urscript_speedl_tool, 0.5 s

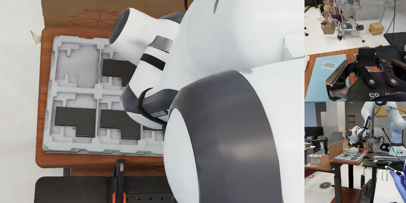R 329 734 331, 86 49 -14, -15 -3 -99, 43. Camera 851, 15 91 40, 99 -16 0

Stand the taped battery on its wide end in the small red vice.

speedl(in_tool([-0.003, 0.000, 0.003, 0.00, 0.00, 0.00]), a=5)
rq_move(245)
